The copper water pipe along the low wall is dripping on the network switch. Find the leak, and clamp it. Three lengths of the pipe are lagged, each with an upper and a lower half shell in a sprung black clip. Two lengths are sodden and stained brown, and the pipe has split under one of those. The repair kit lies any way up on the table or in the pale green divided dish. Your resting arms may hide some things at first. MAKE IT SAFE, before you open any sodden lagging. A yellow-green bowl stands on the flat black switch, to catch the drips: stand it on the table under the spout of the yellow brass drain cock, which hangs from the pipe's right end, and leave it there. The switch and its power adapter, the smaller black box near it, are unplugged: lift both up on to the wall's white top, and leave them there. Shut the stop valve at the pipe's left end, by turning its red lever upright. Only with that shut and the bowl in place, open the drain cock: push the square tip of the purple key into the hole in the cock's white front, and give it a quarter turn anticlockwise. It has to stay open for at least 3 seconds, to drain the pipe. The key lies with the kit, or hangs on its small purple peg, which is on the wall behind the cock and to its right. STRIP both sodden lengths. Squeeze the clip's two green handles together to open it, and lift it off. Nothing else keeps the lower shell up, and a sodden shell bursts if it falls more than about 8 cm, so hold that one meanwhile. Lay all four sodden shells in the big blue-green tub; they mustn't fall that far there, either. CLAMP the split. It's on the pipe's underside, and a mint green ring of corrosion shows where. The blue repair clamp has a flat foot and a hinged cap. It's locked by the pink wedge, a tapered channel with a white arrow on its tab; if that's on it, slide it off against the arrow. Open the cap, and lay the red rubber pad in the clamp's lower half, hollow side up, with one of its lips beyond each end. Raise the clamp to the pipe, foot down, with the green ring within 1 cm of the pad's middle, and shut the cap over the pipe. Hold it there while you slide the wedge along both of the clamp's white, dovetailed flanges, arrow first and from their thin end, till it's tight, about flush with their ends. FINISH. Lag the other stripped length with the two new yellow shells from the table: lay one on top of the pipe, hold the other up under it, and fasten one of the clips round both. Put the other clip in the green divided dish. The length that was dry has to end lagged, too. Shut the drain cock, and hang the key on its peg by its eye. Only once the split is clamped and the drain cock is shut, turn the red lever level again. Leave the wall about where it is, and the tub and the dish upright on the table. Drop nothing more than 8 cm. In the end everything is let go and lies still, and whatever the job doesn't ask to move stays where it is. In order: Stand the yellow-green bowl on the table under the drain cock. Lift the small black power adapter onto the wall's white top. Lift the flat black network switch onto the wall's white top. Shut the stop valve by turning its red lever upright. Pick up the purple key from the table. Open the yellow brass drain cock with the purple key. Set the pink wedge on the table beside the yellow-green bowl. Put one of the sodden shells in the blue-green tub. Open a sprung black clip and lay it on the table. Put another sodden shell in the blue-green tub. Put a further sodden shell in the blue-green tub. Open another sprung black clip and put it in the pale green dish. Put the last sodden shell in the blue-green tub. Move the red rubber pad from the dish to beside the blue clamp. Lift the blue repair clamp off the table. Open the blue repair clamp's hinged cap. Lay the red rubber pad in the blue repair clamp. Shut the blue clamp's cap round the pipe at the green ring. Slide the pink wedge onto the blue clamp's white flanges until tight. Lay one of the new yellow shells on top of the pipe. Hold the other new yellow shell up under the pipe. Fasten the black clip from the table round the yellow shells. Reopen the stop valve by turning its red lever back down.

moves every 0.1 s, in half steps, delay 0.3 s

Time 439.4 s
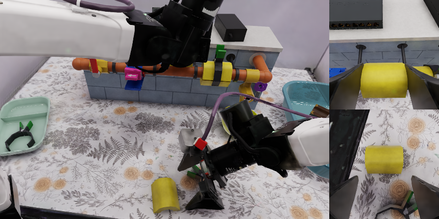C544 R514617311415552487486502599092 L512564377507526596600501492069

R473524507504502504500 L486560498497498510490
R473520511507504505500 L490548497499498506490
R480510514507504505500 L500518500502500500490
R489504511 L508498501502502498490
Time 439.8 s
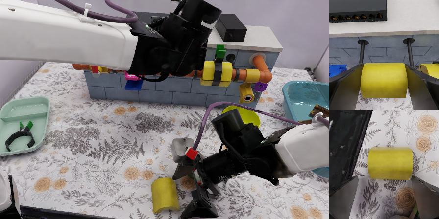C544 R511623308417553484485505599092 L510570377504528596600506494069

R497502506 L508498501
R500504504 L508500499
R500504502 L508500499
R502504502 L508500499
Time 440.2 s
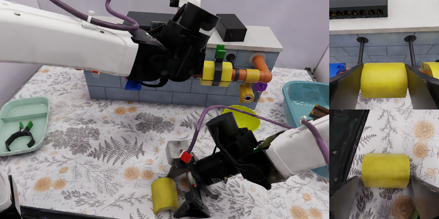C544 R508624310415551486485502599092 L510571377504527596600505494069

L506500501
R502504500 L506500501
L506500501
L506500499
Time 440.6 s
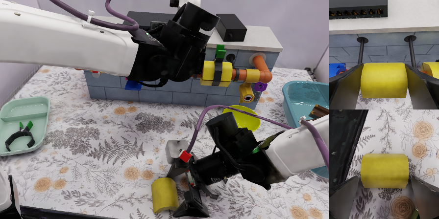C544 R508625310415551487486502599092 L510571377504527596600505494069

L506500499
L506500499
L506500499
L506500499
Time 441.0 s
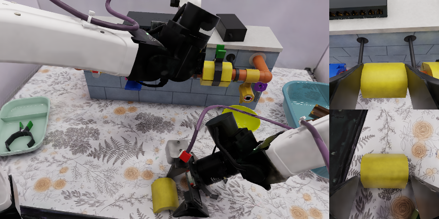C544 R508625310415551487486501599092 L510571377504527596600506494069

L504500500
hold
hold
hold
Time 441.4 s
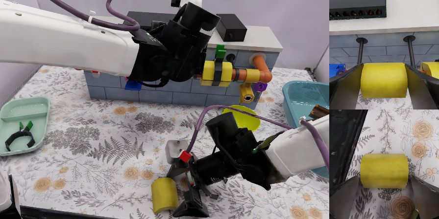C544 R508625310415551487486501599092 L511571377504527596600506494069

R502502500498500498460 L502500500500500498524
R502502500498500498460 L502500500500500498524
R502502498498498498460 L500500500500500498523
R502502496498498498460 L496500498
R502502496498498498460 L494498497
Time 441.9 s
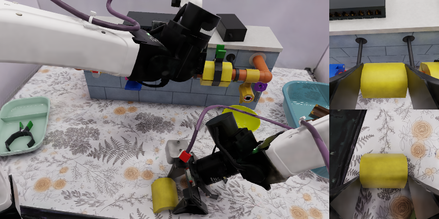C544 R508625311415551488486501599076 L511571378505526596600505494080

R504502496498498498460 L494498497
R502500498 L494498497
R502500496 L494498497
R502500498 L494498497
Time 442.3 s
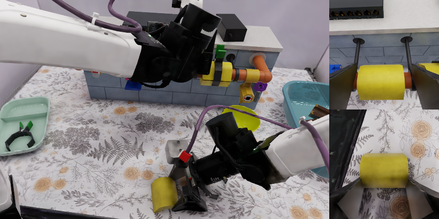C544 R508625311415551488486501599070 L512572378505526596600504493092

L494498497
L494498497
L494496499
L494496499
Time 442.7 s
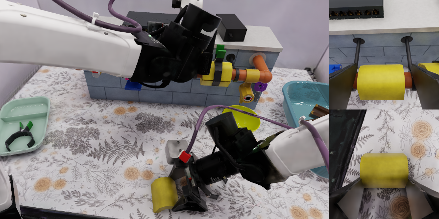C544 R508625311415551487486501599070 L512572378505526596600504493092

L496496498
L496498498
hold
hold
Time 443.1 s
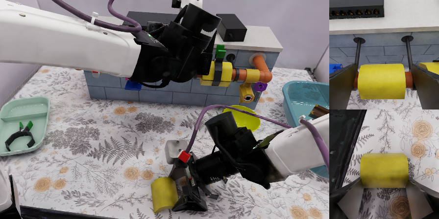C544 R508625311415552487485501599070 L512572378505527596600504493092

hold
R494470505500500502490 L497472490
R487438514503500506490 L494448481
R489422513505500506490 L490444451
R486408516509500509490 L492448426
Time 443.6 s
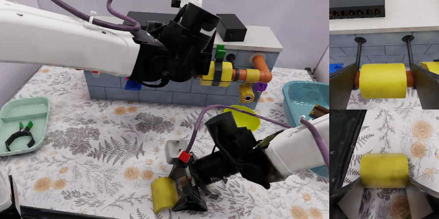C544 R508625310415552487485501599070 L511572377505527596600505493092

R483402526518498514490 L480466412493502489500
R484404532520498518490 L470486413482504482500
R485412546531496523490 L434498433464502468500
R487416558541494527490 L415506441449504456500
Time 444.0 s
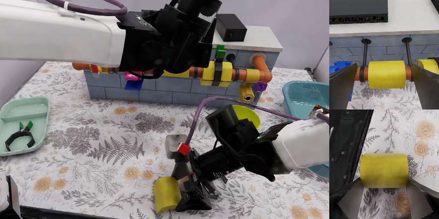C544 R509619309418554484486507599070 L510563371507526596600503492092

R484414570554492532490 L409514442437508447500
R481410577562490535490 L411522440431512444500
R481406581569488536490 L426528430427516440500
R479402583571488536490 L437532425425522440500
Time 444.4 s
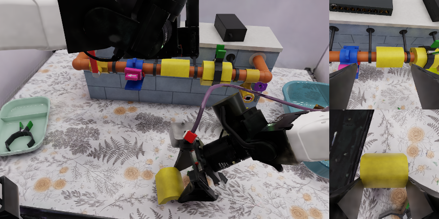C544 R511613311416553487486503599070 L500554361515535593598482491092

R479400583573488536490 L447532422422524438500
R479400581573488536490 L452526419422528435500
R480408569570490534490 L474532412424530432500
R481418559568492532490 L493536408427534430500
